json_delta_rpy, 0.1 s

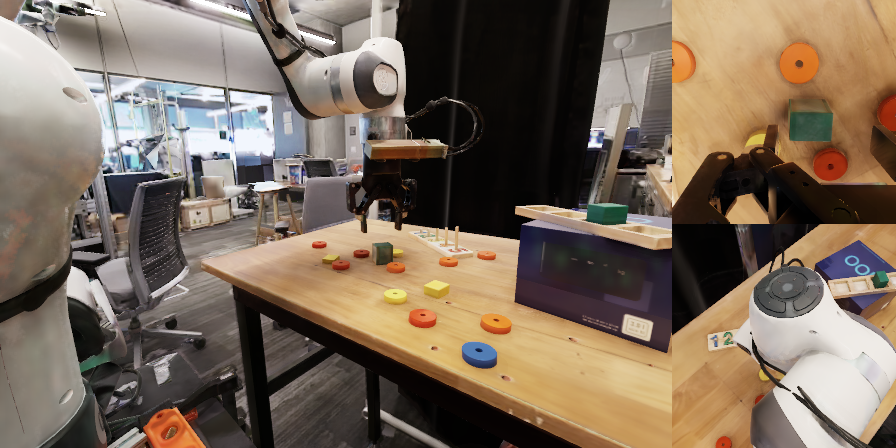R 557 137 75, -1 0 -100, -89 46 0, 66. Camera 62 -304 232, 63 75 -21, 76 -65 -3

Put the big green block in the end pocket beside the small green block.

{"arm": {"rotation": {"roll": 0.0, "pitch": 0.1, "yaw": 0.1}}}
